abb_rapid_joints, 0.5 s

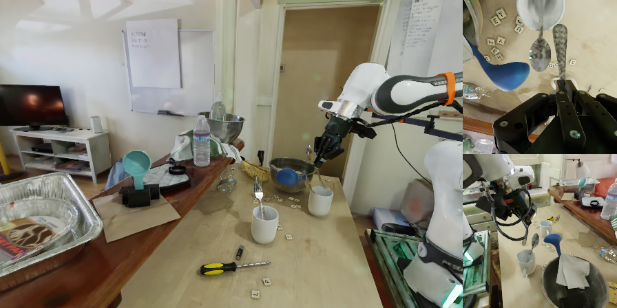R joints 18 -64 -59 -159 -39 123 -37, 326 -177 231, 32 19 -93, -51 86 0, 8. Camera 411 593 516, 27 -90 -34, -96 -29 3
MoveAbsJ [17.9,-63.8,-58.5,-158.8,-39.0,123.1,-36.8], vmax, fine, tool0;
g_MoveTo 8.1;

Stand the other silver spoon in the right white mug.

MoveAbsJ [14.3,-69.0,-64.9,-157.7,-39.7,123.0,-44.0], vmax, fine, tool0;
g_MoveTo 0.0;
